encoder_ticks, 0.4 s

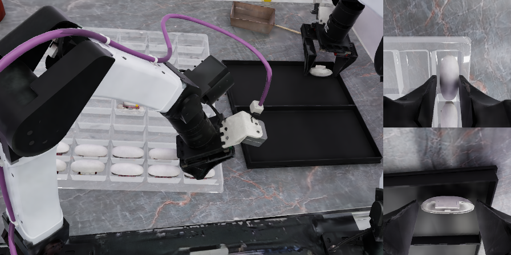R joints -5 145 130 -69 0 -1, 475 -348 23, 10 0 -100, -6 -100 -1, 76. L joints -53 94 52 -23 20 36, 171 11 40, -4 -53 -85, -100 6 1, 29. Camera -266 190 713, 61 -20 -77, -12 -98 16
1989,3696,3522,1260,2049,2031,76,1445,3114,2642,1781,2279,2457,29

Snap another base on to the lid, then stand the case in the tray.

1990,3697,3537,1252,2054,2032,48,1446,3089,2694,1708,2285,2454,29
